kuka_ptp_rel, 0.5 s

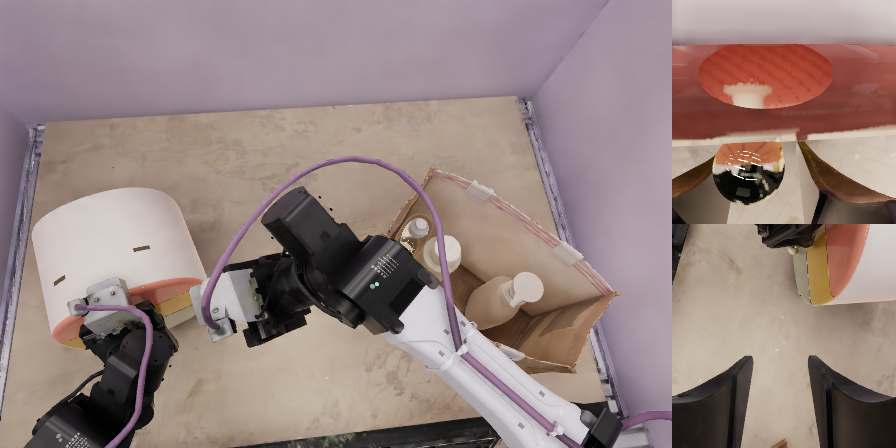R joints 47 107 112 -61 -38 -55, 244 81 260, -16 74 -65, 92 34 17, 46. L joints -32 48 35 -35 -41 -38, 237 270 140, 76 30 -57, 37 -93 1, 45. Camera 139 2 852, 35 -6 -93, -2 -100 5

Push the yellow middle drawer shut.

L: PTP_REL {A1 -18.83, A2 -0.49, A3 5.78, A4 -23.71, A5 -9.07, A6 -23.17}
L: GRIP(45.8)
